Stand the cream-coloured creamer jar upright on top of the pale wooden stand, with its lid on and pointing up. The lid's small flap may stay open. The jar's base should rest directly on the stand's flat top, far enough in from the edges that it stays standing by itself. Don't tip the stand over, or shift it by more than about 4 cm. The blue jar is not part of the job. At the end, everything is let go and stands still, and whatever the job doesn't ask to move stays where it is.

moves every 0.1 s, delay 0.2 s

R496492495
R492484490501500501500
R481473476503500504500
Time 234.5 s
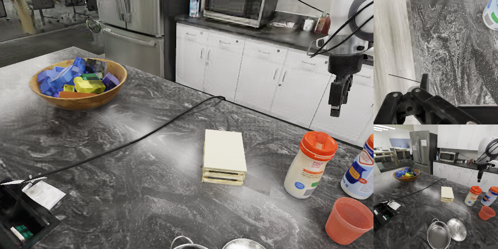C537 R615590398523596484437502423087e665490315

R471463463504501506500
R468461455505501508500
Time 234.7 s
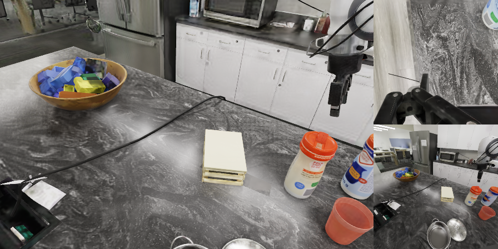C537 R613589397522596485438502422087e666490314

R470465453506501509500
R474472454506502509500
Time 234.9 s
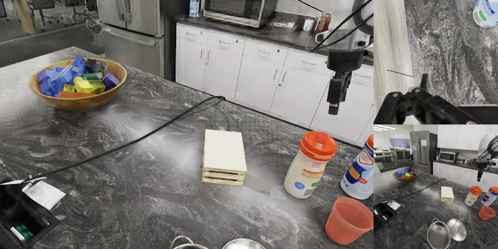C537 R607583392519597487438502422087e669491311

R485482464504502507500
R485487465503502506500
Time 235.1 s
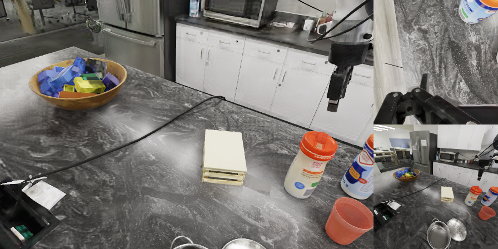C537 R602579387515598491438502421087e673491307

R482489464504502507500
R476488461504502508500
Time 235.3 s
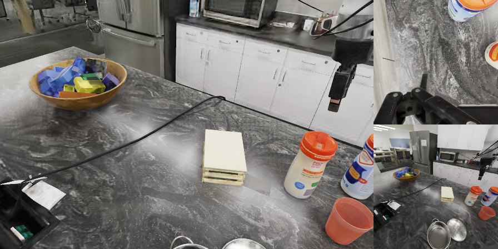C537 R600576382512599493438502421087e676492304

R481491469504502507500
R479493468505502507500
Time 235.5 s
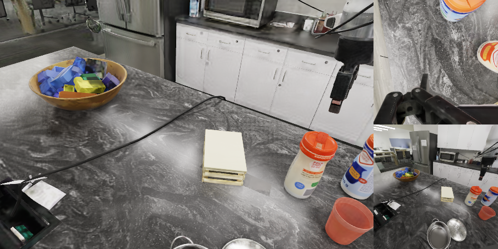C537 R596575377510599494438501422087e679493302

R478495468504502507500
R476497466504502507500
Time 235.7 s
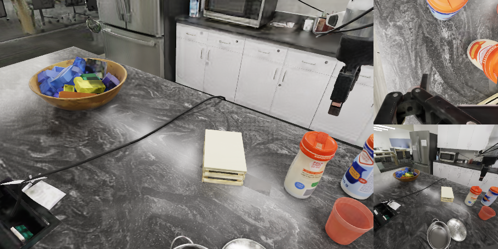C537 R593573373507600496438501421087e681494300

R479497470504502507500
R482501474503502505500
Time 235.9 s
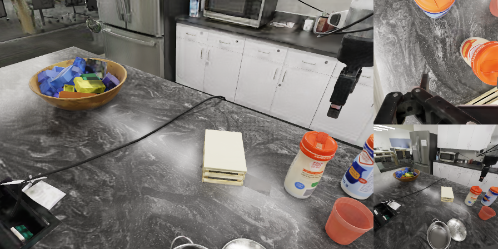C537 R590573368505600497438501421087e682495299

R486504479502502504500
R488506482501502503500
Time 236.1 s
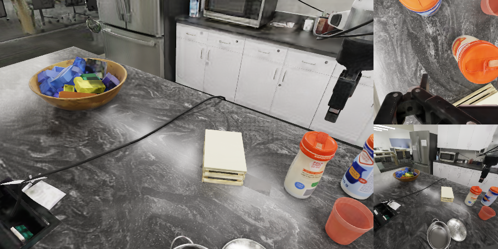C537 R587572364503600499438501421087e683495298

R489506485501502503500
R491505487501502503500
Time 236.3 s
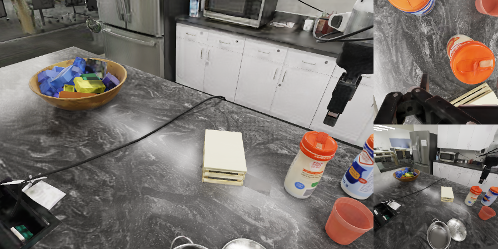C537 R585573362502600499438501421087e684496297

R492504488501502503500
R492504489501502502500
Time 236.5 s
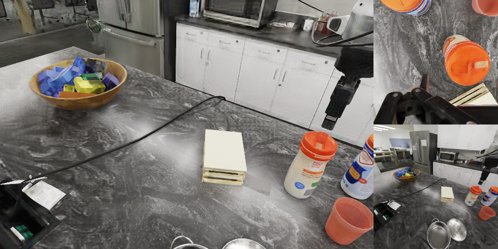C537 R584574360502600499438501421087e684496297

R492503489
R492503489
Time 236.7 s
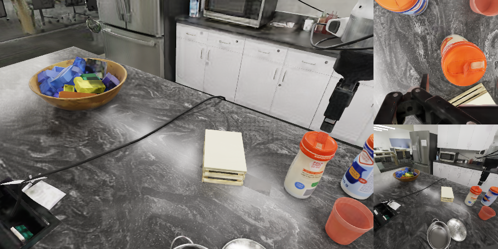C537 R583575359502600500438501422087e684496297

R493503491500502502500
R495502493500502502500
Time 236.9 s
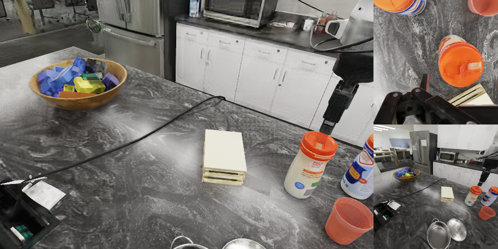C537 R582575358502600500438501422087e684496297

R496502495
R496501496
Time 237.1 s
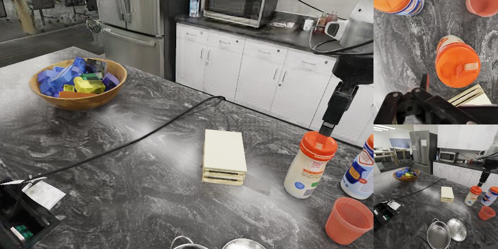C537 R582575357502600500438501422087e684496297

R496501497
R496501497
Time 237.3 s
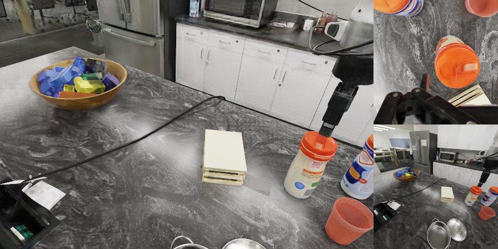C537 R581575357502600500438501422087e684496297

R497501497
R499500498
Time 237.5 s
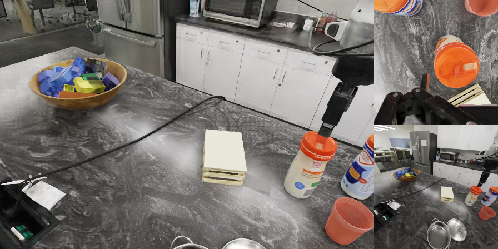C537 R581576357501600499437500422087e684496297

hold
hold
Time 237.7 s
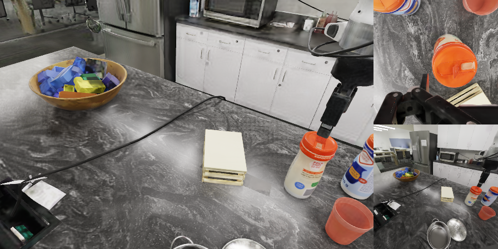C537 R580576356501600500437500422087e684496297

hold
hold
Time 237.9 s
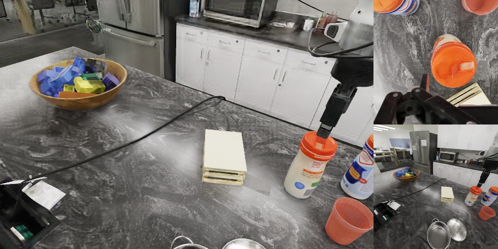C537 R580576356501600500437500423087e684496297

hold
hold
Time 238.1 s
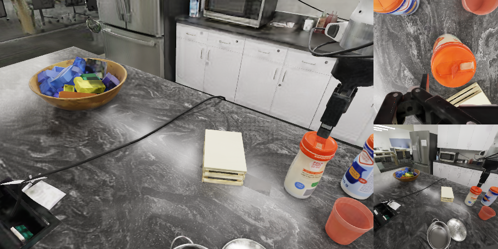C537 R580576356500600500437500423087e684496297

hold
hold
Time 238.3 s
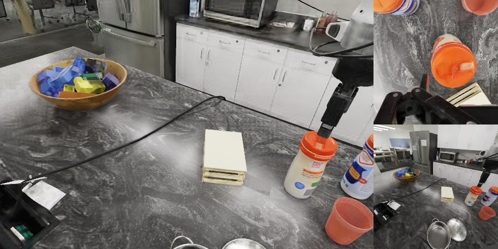C537 R581575356500600500437500423087e684496297

hold
R501508502
R501515504
R501524505
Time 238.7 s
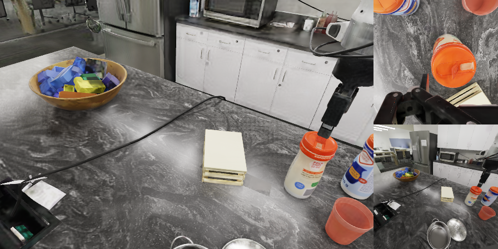C537 R581576356500600500437500423087e684496297

R501530505
R501523504
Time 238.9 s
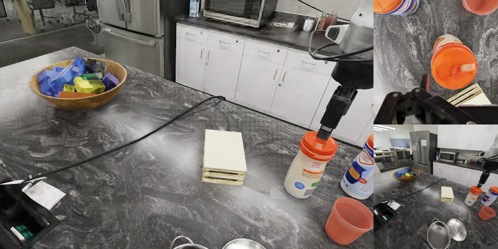C537 R581578356500600500436500423087e684496297

R500523504
R499521504
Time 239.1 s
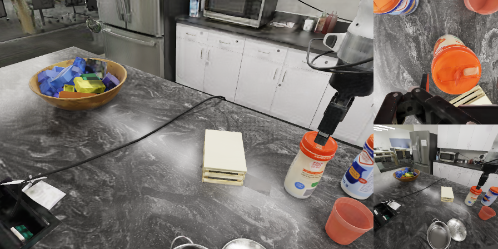C537 R581583356500600500436500423087e684496297

R499521504
R499516504
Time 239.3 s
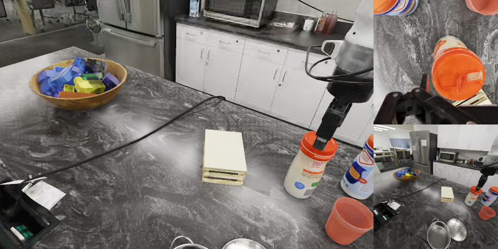C537 R581585356499600500436500423087e684496297

R499514504
R498512504
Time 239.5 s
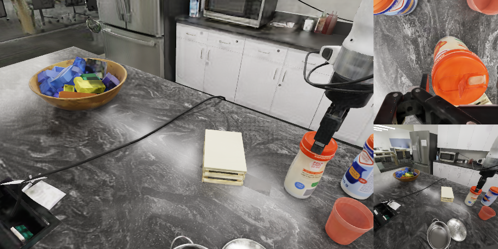C537 R581588356500600500436500423087e683496297

R498512504
R498512503
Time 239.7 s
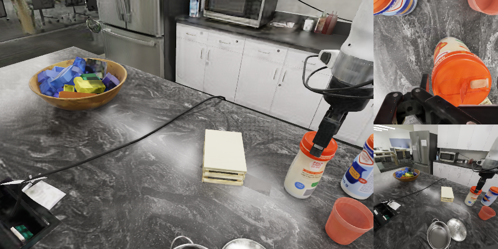C537 R581590356499600500436500423087e683495297

R498512503
R498512503
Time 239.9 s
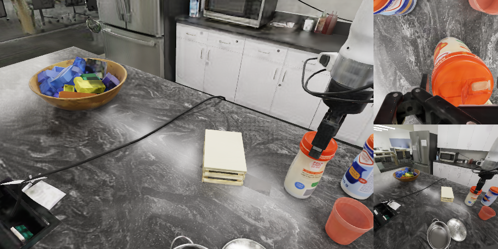C537 R581591356499600500436500423087e683495298

R498510503
R498507503
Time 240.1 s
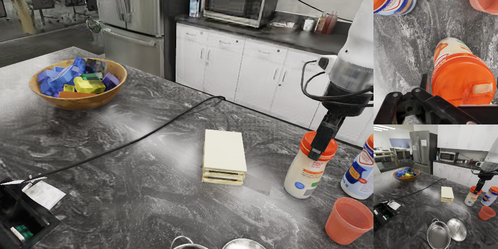C537 R581593356499600500436500423087e682495298

R498505503
R498503503
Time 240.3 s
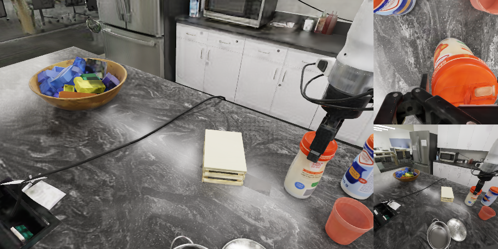C537 R582594356500600500436500423087e682495298

R498503503
R498502503
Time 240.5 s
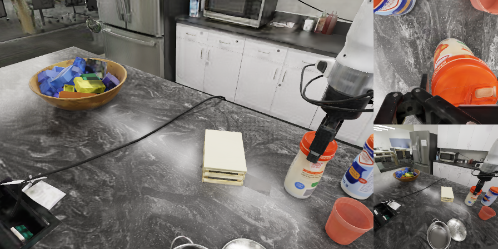C537 R581594356500600500436500423087e682495298

R498501503
R498500502
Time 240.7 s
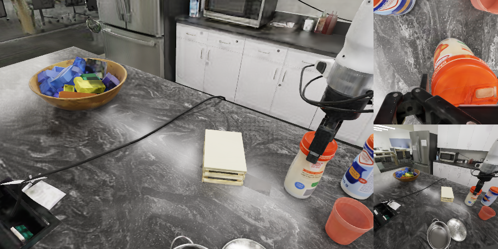C537 R581594356500600500436500423087e681495298

R499498502
R499497502
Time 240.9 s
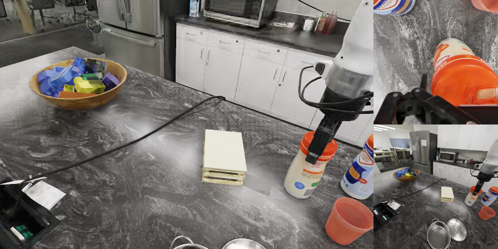C537 R581595357500600500436500423087e681494299

R500498501
hold
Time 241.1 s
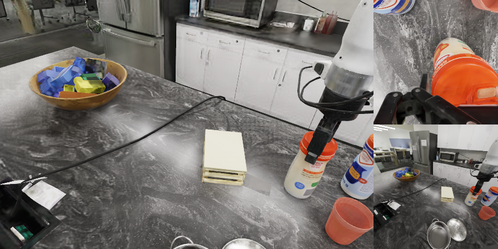C537 R581595357500600500436500423087e680494299

hold
hold
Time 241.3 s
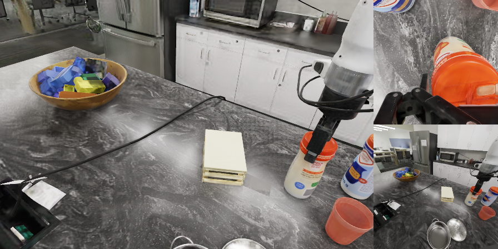C537 R581594357500600500436500423087e680494299

R501500500500500500460
R501500500500500500460
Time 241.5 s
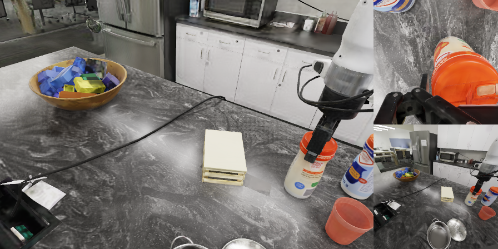C537 R581594357500600500437500423087e680494299

R501500500500500500460
R501500500500500500460
